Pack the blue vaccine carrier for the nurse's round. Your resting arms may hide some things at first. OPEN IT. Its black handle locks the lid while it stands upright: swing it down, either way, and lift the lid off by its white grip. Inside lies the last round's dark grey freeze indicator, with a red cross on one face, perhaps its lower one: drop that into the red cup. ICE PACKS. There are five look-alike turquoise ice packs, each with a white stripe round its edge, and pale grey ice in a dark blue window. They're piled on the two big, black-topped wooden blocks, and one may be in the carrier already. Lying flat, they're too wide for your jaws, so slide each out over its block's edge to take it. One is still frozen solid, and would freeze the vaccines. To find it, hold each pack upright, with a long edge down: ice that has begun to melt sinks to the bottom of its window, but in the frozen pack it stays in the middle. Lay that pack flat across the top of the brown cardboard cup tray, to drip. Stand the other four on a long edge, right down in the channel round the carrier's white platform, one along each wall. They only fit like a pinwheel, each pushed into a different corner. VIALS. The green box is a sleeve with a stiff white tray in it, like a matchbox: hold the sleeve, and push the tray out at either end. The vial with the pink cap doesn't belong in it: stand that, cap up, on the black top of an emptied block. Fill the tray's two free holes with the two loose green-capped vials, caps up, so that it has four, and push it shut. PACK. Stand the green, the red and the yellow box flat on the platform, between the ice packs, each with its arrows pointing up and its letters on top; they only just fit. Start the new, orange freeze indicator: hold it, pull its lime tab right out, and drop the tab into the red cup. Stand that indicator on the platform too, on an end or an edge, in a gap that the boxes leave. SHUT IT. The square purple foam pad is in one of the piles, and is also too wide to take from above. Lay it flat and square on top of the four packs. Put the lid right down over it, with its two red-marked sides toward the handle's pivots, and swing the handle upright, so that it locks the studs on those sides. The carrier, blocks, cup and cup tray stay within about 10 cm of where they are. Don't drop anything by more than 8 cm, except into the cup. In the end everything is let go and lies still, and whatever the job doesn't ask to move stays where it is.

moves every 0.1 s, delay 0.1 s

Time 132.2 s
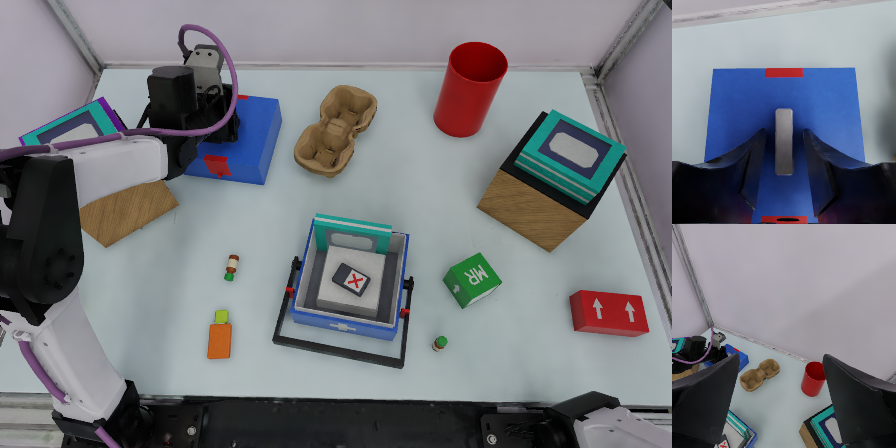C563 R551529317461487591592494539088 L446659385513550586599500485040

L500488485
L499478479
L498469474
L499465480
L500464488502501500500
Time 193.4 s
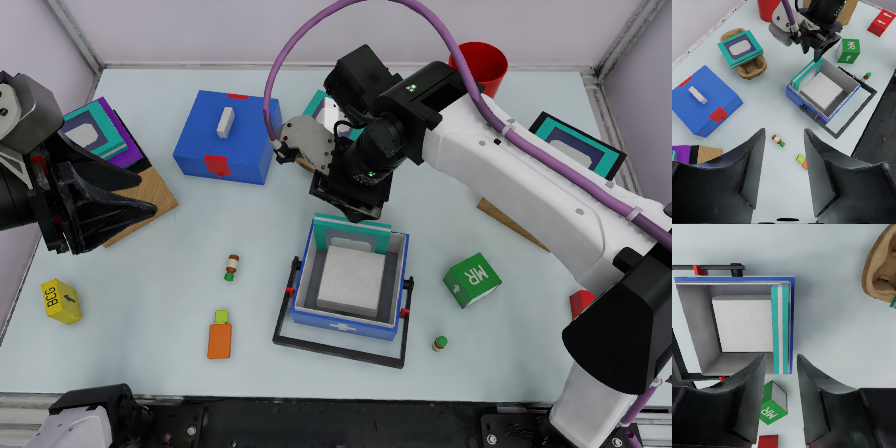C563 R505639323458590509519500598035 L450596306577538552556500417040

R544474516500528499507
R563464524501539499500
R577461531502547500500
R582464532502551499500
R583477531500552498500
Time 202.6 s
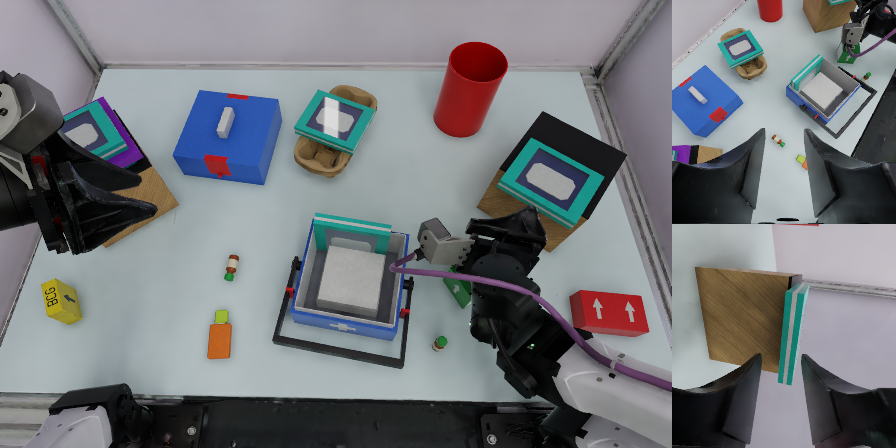C563 R569642322524521595507402520043 L450596306577538552556500417040

R502490503507501504500
R502494502505502503500
R503495502505502503500
R503495501504502503500
R503497501504502502500
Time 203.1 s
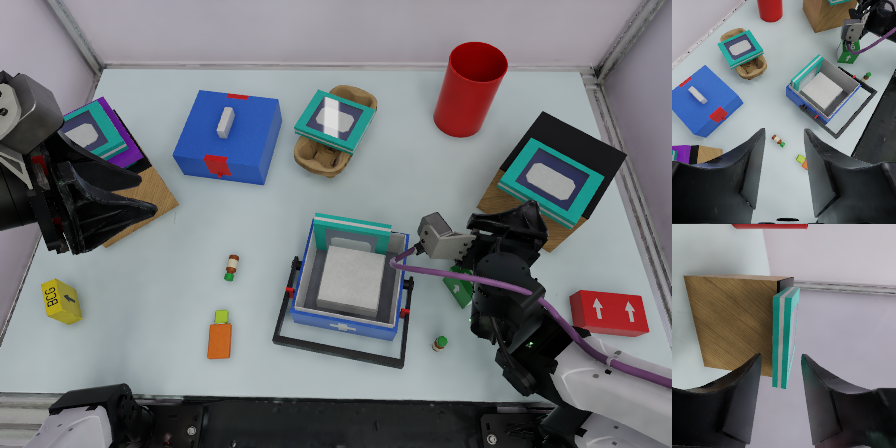C563 R569640323523517596509402515043 L450596306577538552556500417040

R503498500502502502500
R502499500
R502499500
R502499500
hold
hold
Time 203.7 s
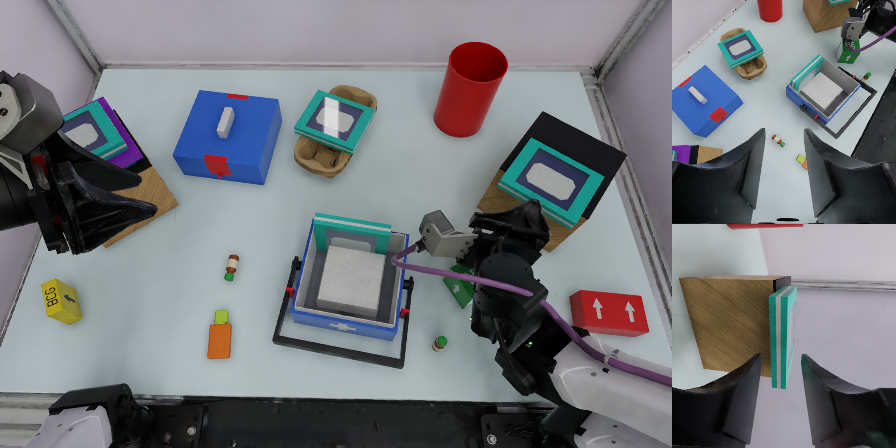C563 R569640323524516596510401514043 L450596306577538552556500417040

hold
hold
R501497506502499501500
R502495512503498501500
R505495518503497501500
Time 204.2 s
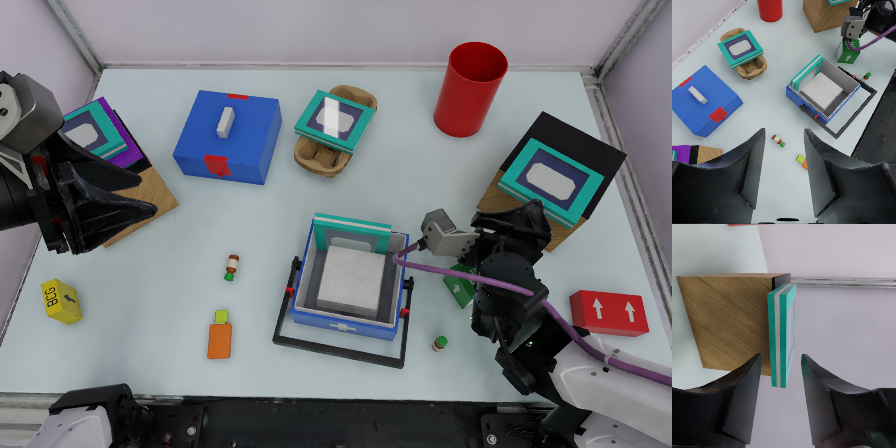C563 R570640324525515596511401512043 L450596306577538552556500417040

R503495521503495500500
R502494523503494500500
R501494523503494500500
R502498519501495499500
R503500515500496499500
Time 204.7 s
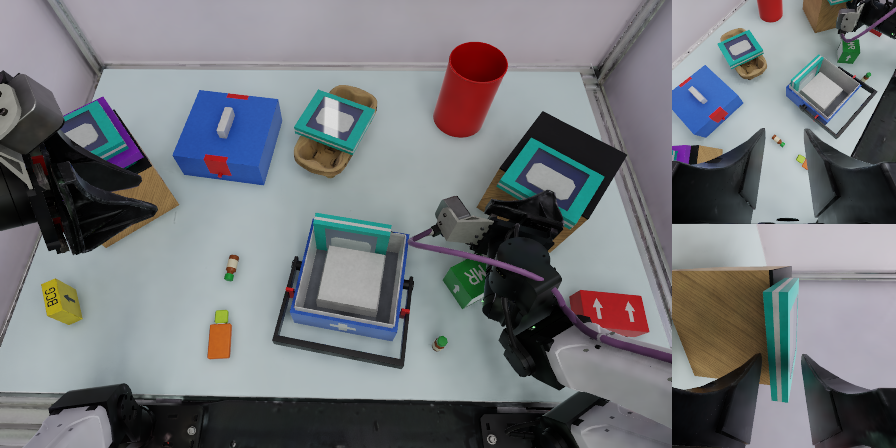C563 R576642328528515595512401512043 L450596306577538552556500417040

R498497512500495499500
R495495510501495499500
R491493509502495500500
R491493508502495500500
R492493507502496499500
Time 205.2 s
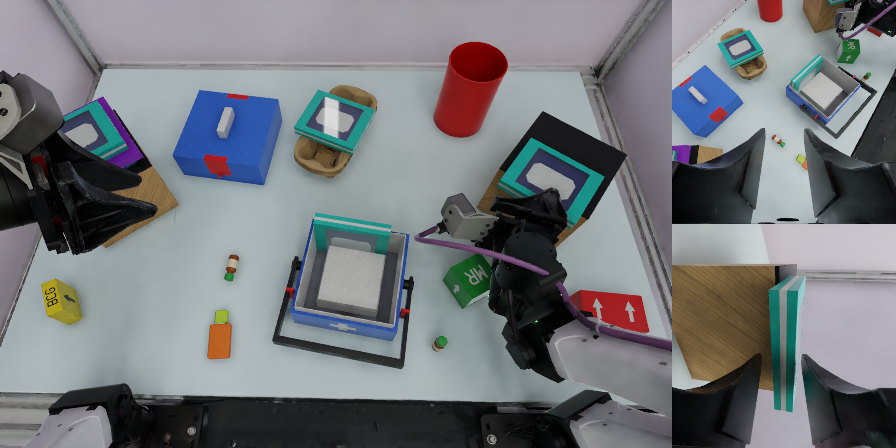C563 R579643330528517595512402514043 L450596306577538552556500417040

R492492507502496500500
R493493507502497500500
R495494505
R497496503
R498499501
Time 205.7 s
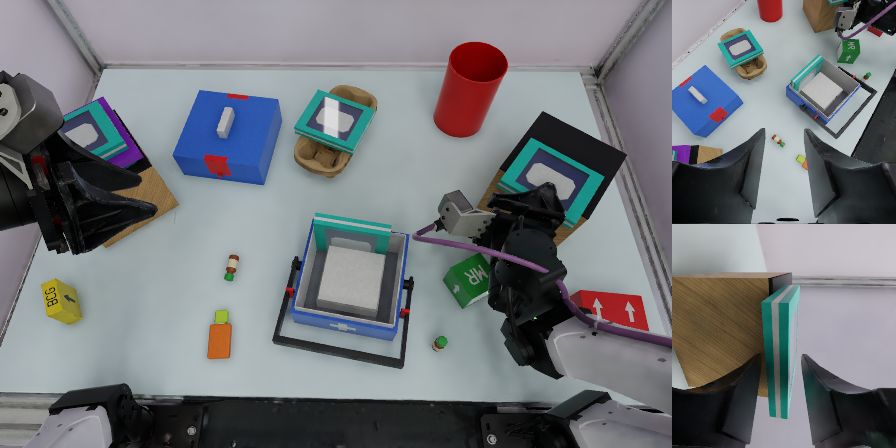C563 R577642332525515596511401513043 L450596306577538552556500417040

hold
hold
R500497501500500500460
R500495502501500500460
R499491502500500500470
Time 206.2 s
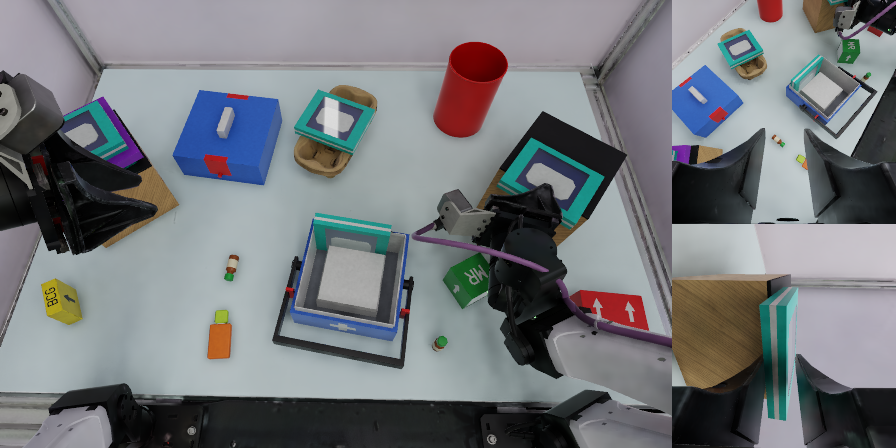C563 R577641332525514596510401512026 L450596306577538552556500417040

R499494499498500501480
R500495496497500501481
R502495495498500501481
R502496496
R501497498
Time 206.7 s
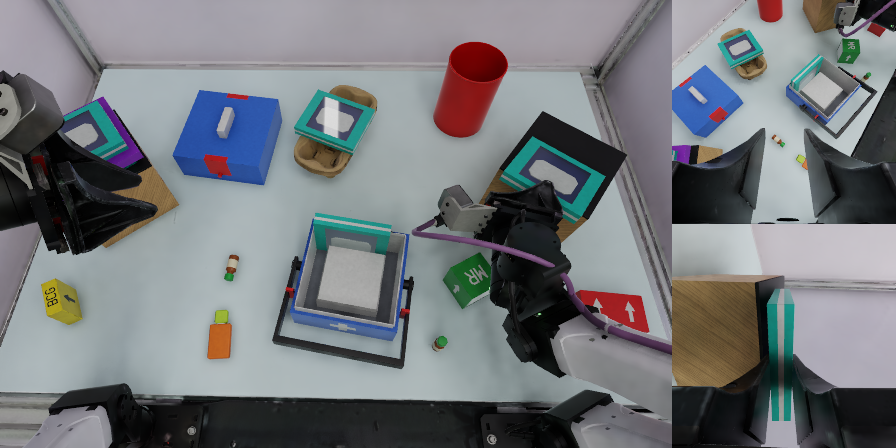C563 R576638332524515596509401513020 L450596306577538552556500417040

R500497499
R500498499
R501498499
R501498499
R501498499
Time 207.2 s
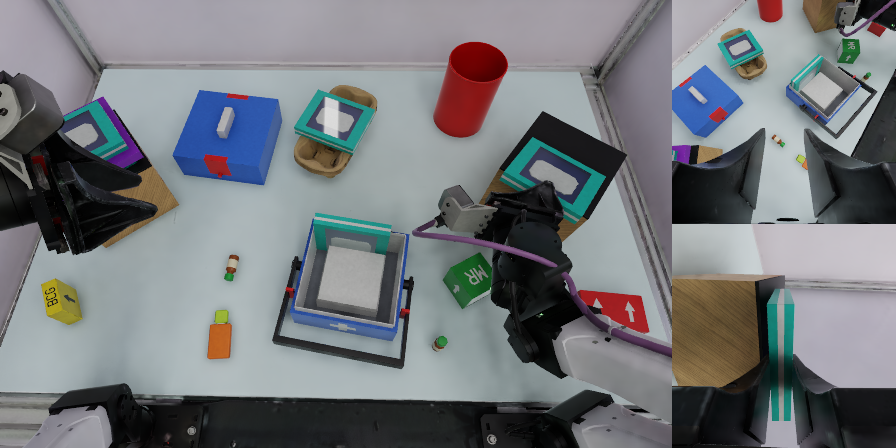C563 R577638332524516596510401514020 L450596306577538552556500417040

R500498499
hold
hold
hold
hold
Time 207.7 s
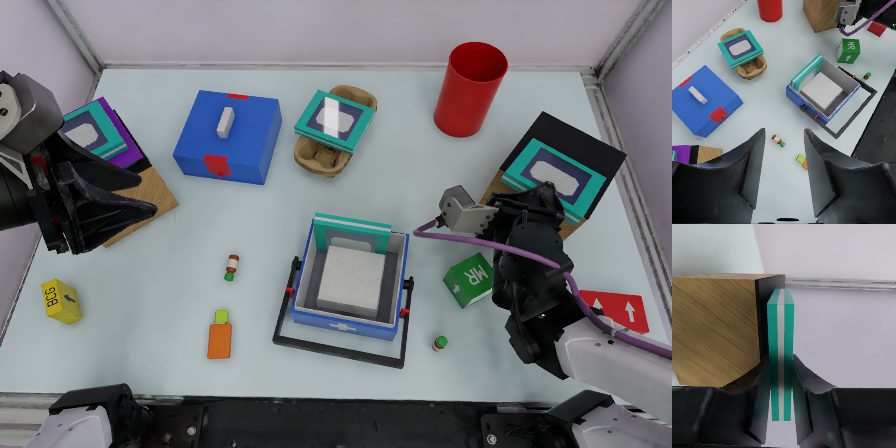C563 R577638332524516596510402514020 L450596306577538552556500417040

hold
R501493496498502501490
R502488491495505501490
R494481478491512510490
R486481467488519518490
R470491459483527531490
R465506453478534539490
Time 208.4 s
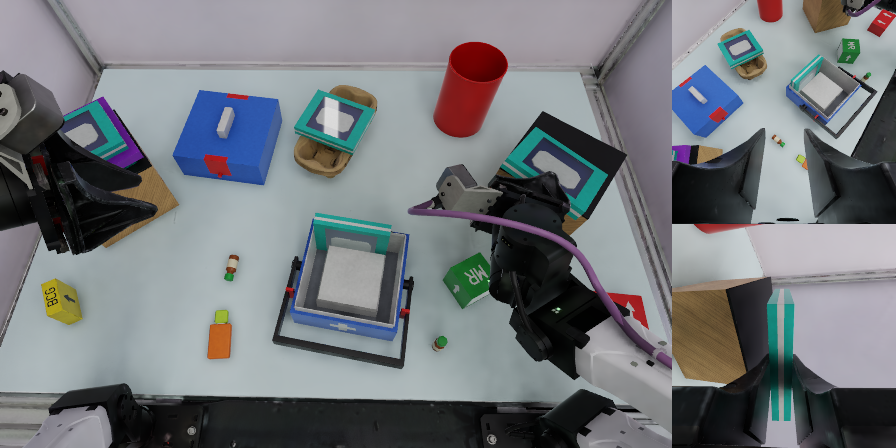C563 R568624328526522594531406513020 L450596306577538552556500417040

R459519450471539545490
R448522445468543550490
R437515442467546556490
R428507440467549561490
R424505439466550564490
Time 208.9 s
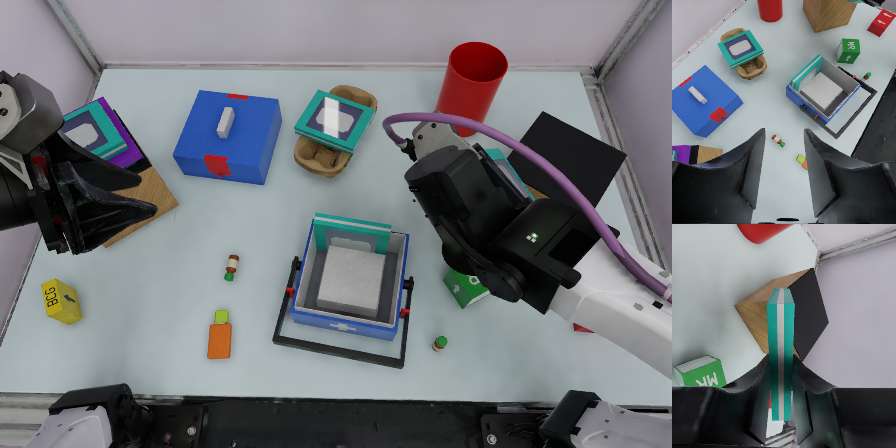C563 R553624323530552580570431518020 L450596306577538552556500417040

R424506439464549563490
R437509443465544554490
R452511449468537543490
R476516458475526525490
R492518468481516511490
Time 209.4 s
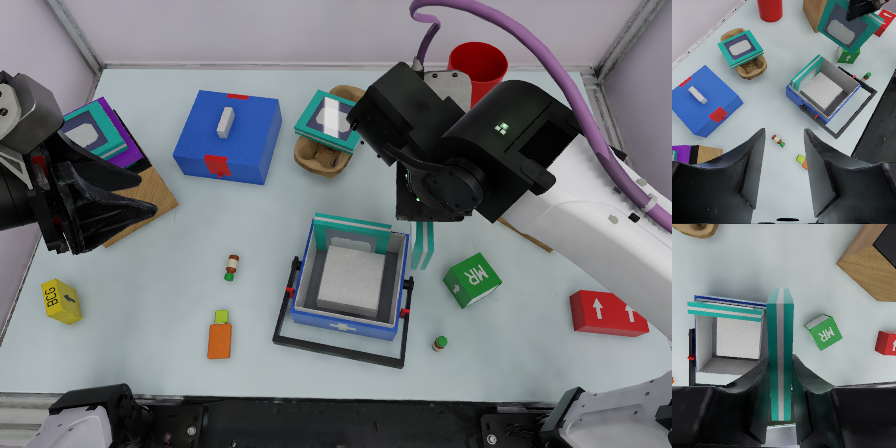C563 R526620312506586551599499489020 L450596306577538552556500417040

R500517479487509503490
R503514486491504499490
R505513489493502497490
R507512490493501495490
R508512491494501495490
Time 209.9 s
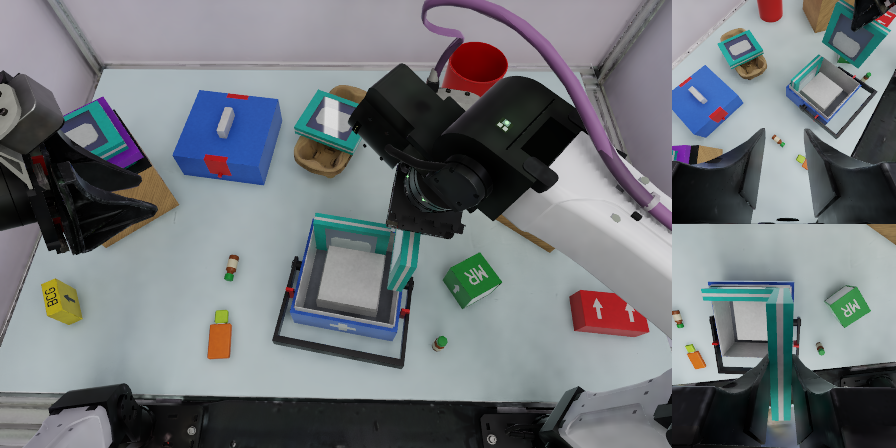C563 R524621309503589545598506481020 L450596306577538552556500417040

R507512492494500494490
R506511494495500495490
R504510496496500496490
R503507497498500497490
R502503499
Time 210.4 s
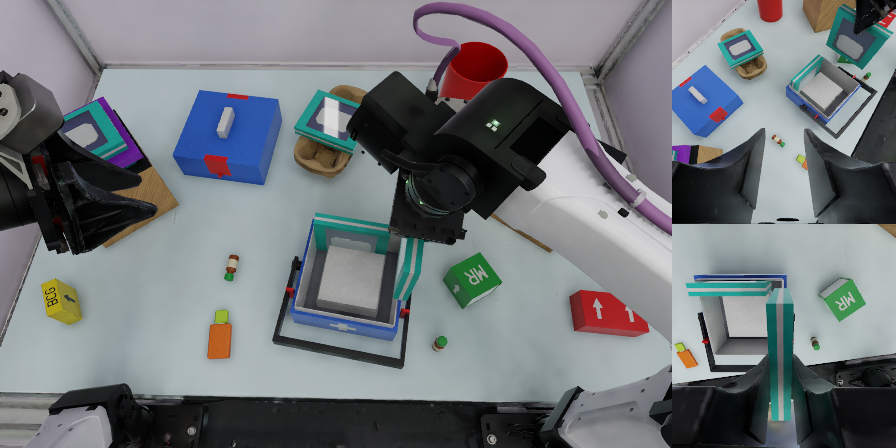C563 R526624307508591540598500481020 L450596306577538552556500417040

hold
hold
hold
R496504502504499501490
R493509503507499502490
R492514503506499502490
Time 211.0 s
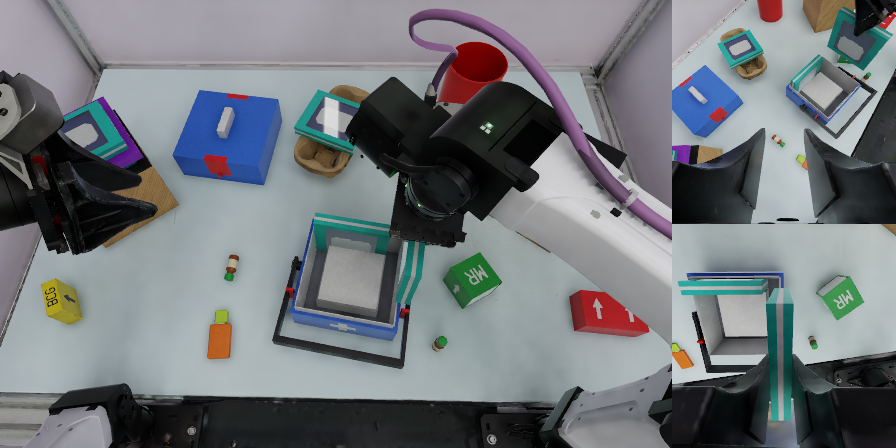C563 R526627306509592539598498481020 L450596306577538552556500417040

R491511506507500504490
R492507509507501505490
R493508509507501504490
R490502509507501504490
R486495510508501505490
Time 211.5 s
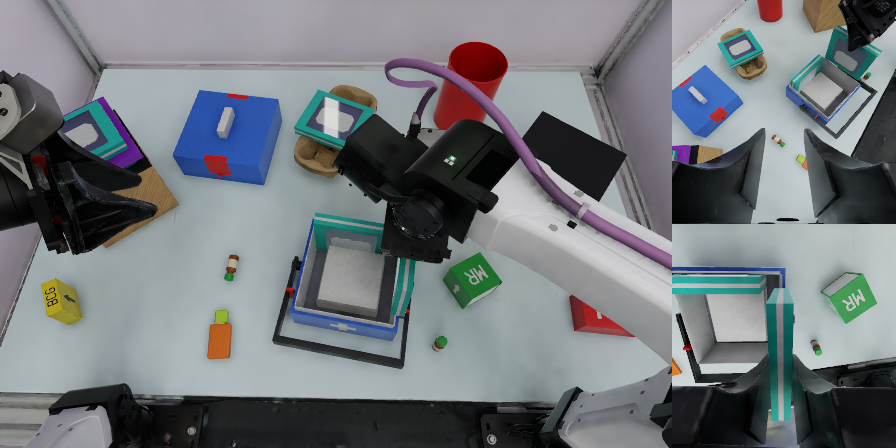C563 R524635305510592538598497482020 L450596306577538552556500417040

R488493509507500504490
R491497507505500502490
R495497507504500501490
R496497506504501500490
R496497506504500500490
